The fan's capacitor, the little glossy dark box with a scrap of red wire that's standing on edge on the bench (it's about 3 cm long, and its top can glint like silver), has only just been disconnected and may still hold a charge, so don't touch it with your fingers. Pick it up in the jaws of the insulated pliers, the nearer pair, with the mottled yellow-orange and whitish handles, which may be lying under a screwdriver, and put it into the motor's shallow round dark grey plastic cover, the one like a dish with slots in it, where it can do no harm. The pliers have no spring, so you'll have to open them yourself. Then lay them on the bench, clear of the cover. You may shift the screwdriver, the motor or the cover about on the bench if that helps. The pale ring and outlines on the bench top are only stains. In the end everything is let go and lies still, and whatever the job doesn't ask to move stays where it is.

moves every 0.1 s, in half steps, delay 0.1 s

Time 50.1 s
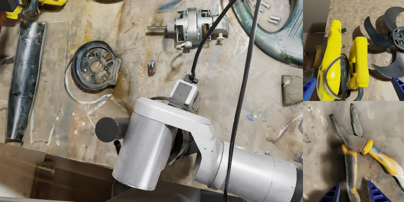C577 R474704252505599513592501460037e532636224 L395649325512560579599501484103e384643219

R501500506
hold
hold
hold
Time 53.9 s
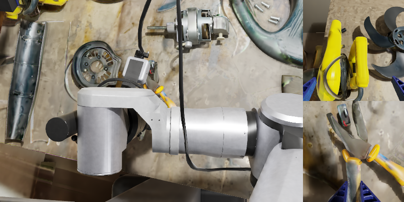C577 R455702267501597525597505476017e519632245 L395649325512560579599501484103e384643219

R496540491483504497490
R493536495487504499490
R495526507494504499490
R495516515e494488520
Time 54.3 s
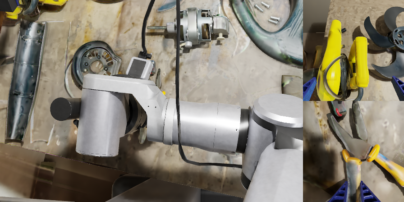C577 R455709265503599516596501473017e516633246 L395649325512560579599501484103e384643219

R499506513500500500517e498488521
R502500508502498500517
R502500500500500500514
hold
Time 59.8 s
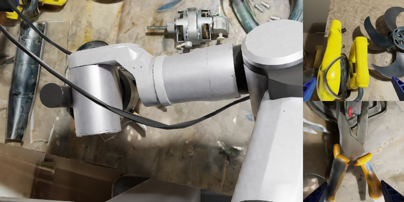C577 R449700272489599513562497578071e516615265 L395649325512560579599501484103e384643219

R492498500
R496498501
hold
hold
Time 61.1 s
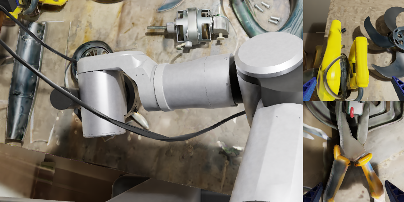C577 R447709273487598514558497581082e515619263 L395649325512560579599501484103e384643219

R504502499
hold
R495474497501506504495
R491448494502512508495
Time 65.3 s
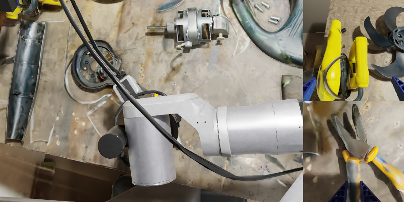C577 R463705261482596521581503558017e536622249 L395649325512560579599501484103e384643219

R525528503498494490490e500506492
R508532500
R498518500500500500523
R502506498498500500523
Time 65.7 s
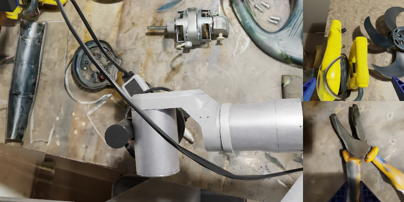C577 R467710262486597519579499561019e536623248 L395649325512560579599501484103e384643219

R500500500500500500518
hold
hold
hold
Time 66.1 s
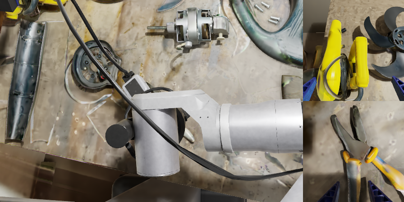C577 R467710262486597519579499561039e536622249 L395649325512560579599501484103e384643219

hold
R500466502
R502430508
R498412519
R498414519
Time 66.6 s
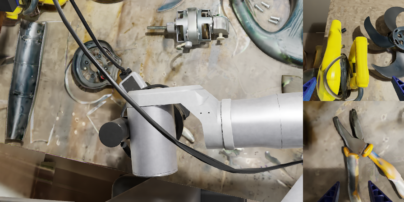C577 R468701262487597518579499561039e537620251 L395649325512560579599501484103e384643219

R497448513
R498482509
hold
hold
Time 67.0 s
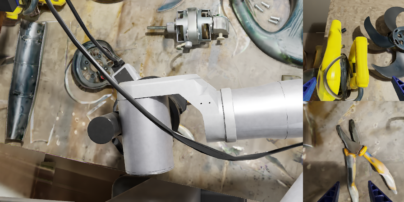C577 R467693264486597519579499561039e538617254 L395649325512560579599501484103e384643219

hold
hold
hold
hold
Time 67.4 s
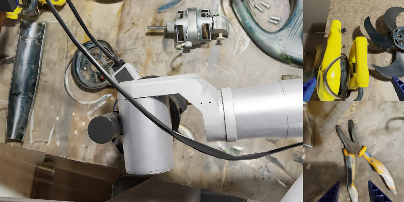C577 R467693264486597519579499561039e538617254 L395649325512560579599501484103e384643219

hold
hold
hold
hold
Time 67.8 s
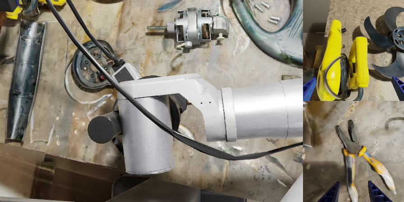C577 R467693264486597519579499561039e538617254 L395649325512560579599501484103e384643219

hold
hold
hold
hold
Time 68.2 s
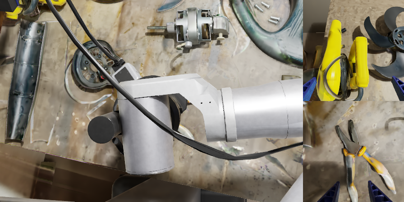C577 R467693264486597519579499561039e538617254 L395649325512560579599501484103e384643219

done
